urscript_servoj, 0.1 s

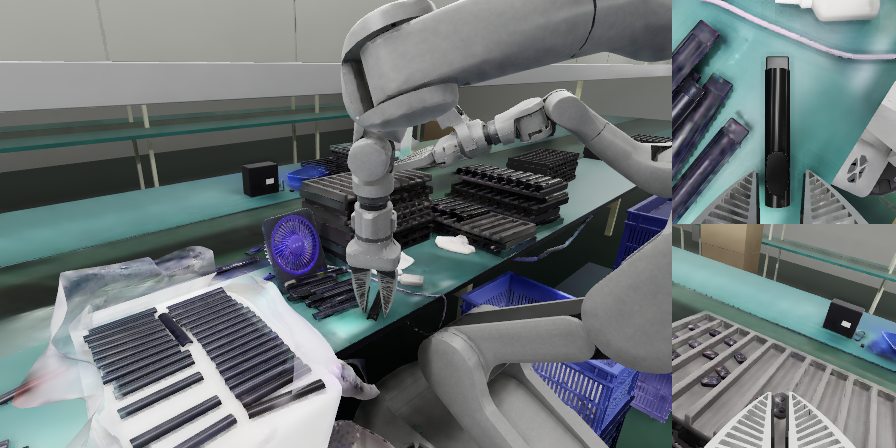R joints -77 -25 -22 -131 25 -61 -12, 629 -45 240, 85 32 -41, 42 -89 19, 10. L joints 20 66 86 -116 -54 68 -18, 419 243 19, 6 -12 -99, -85 -53 2, 35. Camera -94 782 490, 71 -60 -36, -64 -77 0
servoj([-1.3405, -0.4341, -0.3854, -2.2906, 0.4366, -1.0676, -0.2120]) # right
rq_move(233) # right
servoj([0.3536, 1.1555, 1.5063, -2.0219, -0.9442, 1.1887, -0.3124]) # left
rq_move(180) # left

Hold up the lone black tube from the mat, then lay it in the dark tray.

servoj([-1.4106, -0.3735, -0.3818, -2.3151, 0.4047, -1.0429, -0.3105]) # right
rq_move(244) # right
servoj([0.3534, 1.1544, 1.5063, -2.0205, -0.9428, 1.1899, -0.3135]) # left
rq_move(182) # left
